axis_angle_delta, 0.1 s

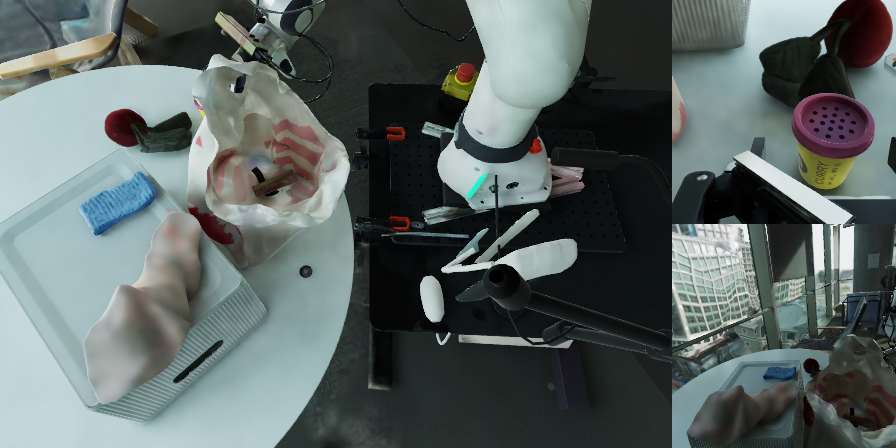R 571 -140 27, 65 64 -41, 70 -72 0, 88. Camera 243 514 777, 3 -45 -89, -100 -7 0

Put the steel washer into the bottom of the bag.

position: -0.2 0.2 5.4; rotation: -0.61 0.22 0.76 1.2; gripper: 8.8
